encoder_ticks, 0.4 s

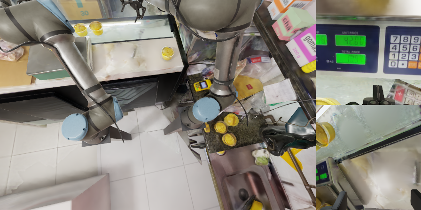R joints -65 -124 -73 -65 125 50, 666 25 201, -12 55 -83, -42 -79 -46, 87. L joints -66 -147 -36 -107 97 198, 731 513 100, -37 -1 -93, -7 100 2, 0. Camera -113 -3 746, 29 -12 -95, -15 -99 7
1314,637,1221,1305,3466,2619,87,1292,379,1641,833,3149,4298,0

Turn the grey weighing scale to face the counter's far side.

1314,637,1221,1305,3466,2619,87,1290,363,1644,833,3145,4297,0
